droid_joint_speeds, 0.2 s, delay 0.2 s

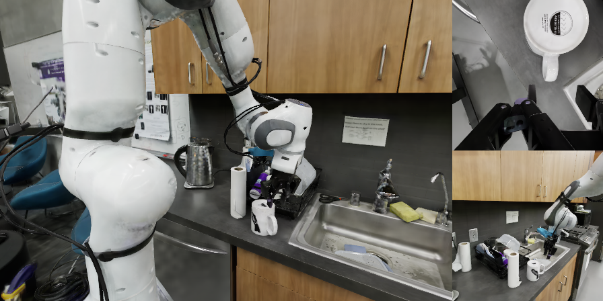R joints 8 4 -10 -141 27 148 86, 493 19 155, 7 23 -97, 94 -33 -1, 49. Camera -100 -397 516, 65 72 -25, 74 -67 -1

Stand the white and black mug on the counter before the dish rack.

[0.00, 0.00, 0.00, 0.00, 0.00, 0.00, 0.00, 0.45]
